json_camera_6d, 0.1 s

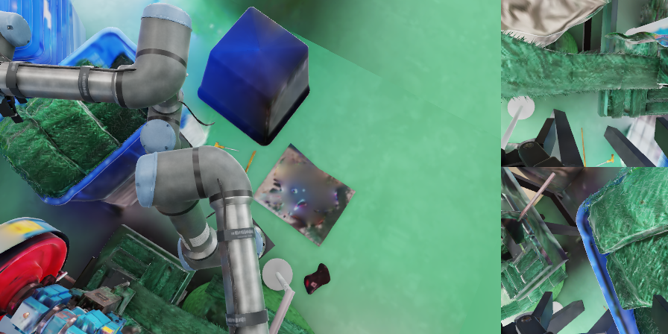R -690 -164 962, 0 63 77, -30 -74 61, 87. L -173 533 821, -26 18 95, -86 -48 -15, 88. Camera 1959, 0 -21 -98
{"right": {"position": [-0.690, -0.164, 0.962], "rotation": [-0.955, 0.233, -0.186, -0.298, -0.737, 0.606], "gripper": 0.087}, "left": {"position": [-0.173, 0.533, 0.821], "rotation": [-0.434, 0.857, -0.279, -0.862, -0.484, -0.147], "gripper": 0.088}}

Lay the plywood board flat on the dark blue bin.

{"right": {"position": [-0.644, -0.213, 1.004], "rotation": [-0.996, 0.085, 0.022, -0.042, -0.679, 0.733], "gripper": 0.087}, "left": {"position": [-0.120, 0.544, 0.863], "rotation": [-0.253, 0.959, -0.130, -0.929, -0.278, -0.243], "gripper": 0.088}}
